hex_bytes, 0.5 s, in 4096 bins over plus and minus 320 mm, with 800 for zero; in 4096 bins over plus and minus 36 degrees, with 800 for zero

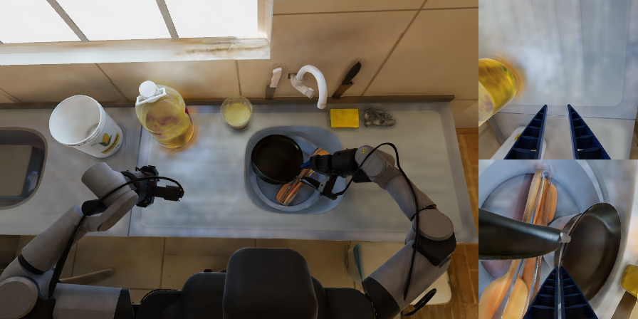R 174 1069 293, -63 76 12, -75 -65 14, 3. L -335 902 192, 5 97 24, -17 25 -95, 28. Camera 1054, -7 95 29, 100 7 0

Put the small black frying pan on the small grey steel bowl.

7FD7E0825800800800FFF800800800800800800B83
